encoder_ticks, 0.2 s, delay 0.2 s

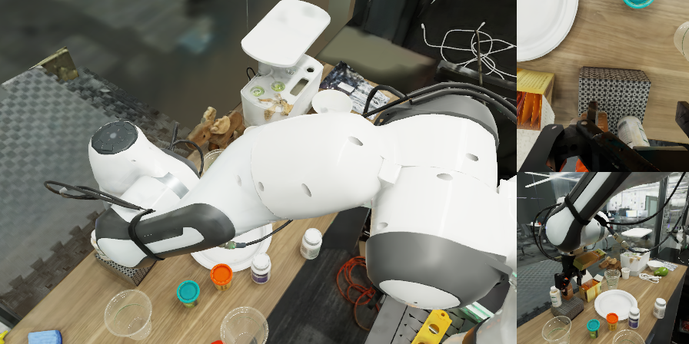R joints 31 38 -17 -96 16 138 -5, 681 194 171, 10 5 -99, -17 98 3, 71. Camera 242 396 978, 34 -49 -80, -82 -57 0
2396,2476,1852,951,2228,3622,1993,71

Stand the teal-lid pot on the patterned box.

2456,2417,1851,741,2218,3701,2020,70
